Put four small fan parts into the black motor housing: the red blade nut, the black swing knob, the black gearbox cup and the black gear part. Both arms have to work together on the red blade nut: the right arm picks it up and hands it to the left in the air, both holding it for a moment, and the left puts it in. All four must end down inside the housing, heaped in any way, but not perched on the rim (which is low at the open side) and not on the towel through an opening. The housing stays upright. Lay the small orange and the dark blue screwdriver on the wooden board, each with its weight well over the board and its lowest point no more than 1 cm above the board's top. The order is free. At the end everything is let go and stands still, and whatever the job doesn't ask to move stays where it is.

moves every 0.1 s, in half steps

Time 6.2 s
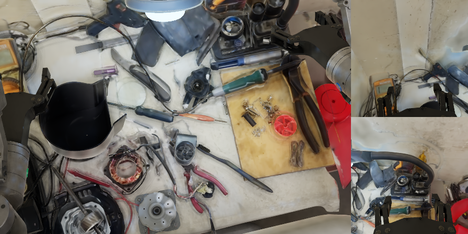C572 R551678352474559576595500532073e601666233 L440679331495528596600497506073e453669189

R507544473489478489500 L556512484480512496500
R515586445478454479500 L612524469459526489500
R530614437471446470493 L637524468459532489494
R529618439471442468493 L630530471462530494494
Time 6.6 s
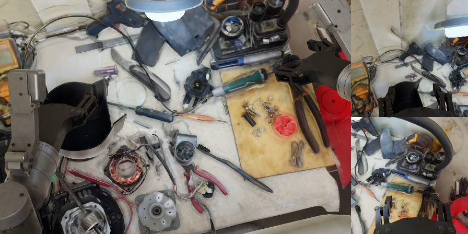C572 R552695341461574555579496561069e619654238 L461687325513553584599491491069e453670192

R533618441472438466494e599388582 L627548469462526494494
R537616442470436464500e565402596 L624554470462524494500
R539612440470438462500 L604556476468520496500
R531604439472438464500 L582546484476516497500
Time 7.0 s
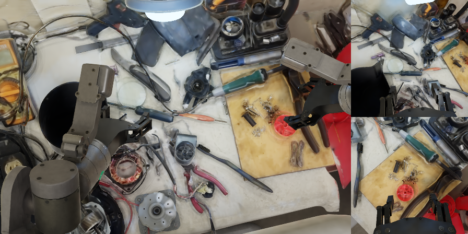C572 R558719327464592518541498591065e631638254 L484698319527571565596483479065e454673202

R516558468484464480500 L583564476472514499500
R504512498496492496500 L584588468463518504500e433492577
R498498504 L587612462457520505500e457494588
L572618466457518507500
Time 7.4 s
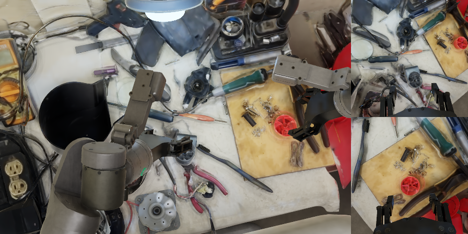C572 R560723325468594511532500595065e630636259 L501716311533585541593476474065e444672215

L536570482475510505500
L510518499494502503500
hold
hold
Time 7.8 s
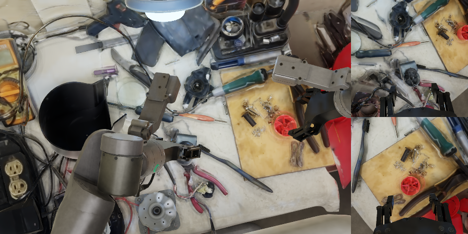C572 R560723325468594511532500595065e630637259 L504722310532588534593476474065e445672221

hold
hold
R498530502 L509532505495502507500
R496562502 L517564510492502515500
R496566500 L519566512492502513500
